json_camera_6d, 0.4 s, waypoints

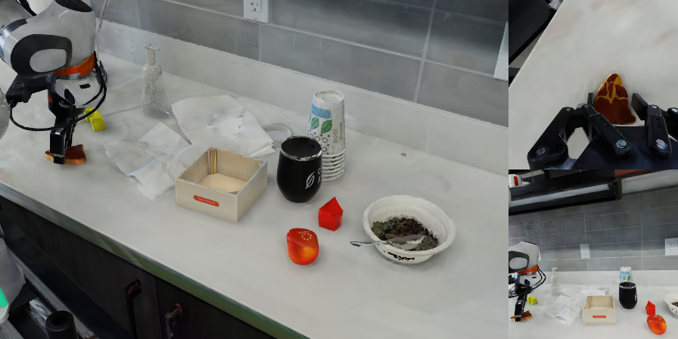R -414 -38 1266, -26 77 58, 0 -60 80, 57. Camera 687, 1 -83 -55
{"arm": {"position": [-0.414, -0.038, 1.266], "rotation": [-0.967, -0.204, -0.154, 0.000, -0.602, 0.798], "gripper": 0.057}}

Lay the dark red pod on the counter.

{"arm": {"position": [-0.415, -0.037, 1.268], "rotation": [-0.969, -0.195, -0.153, -0.004, -0.606, 0.796], "gripper": 0.016}}
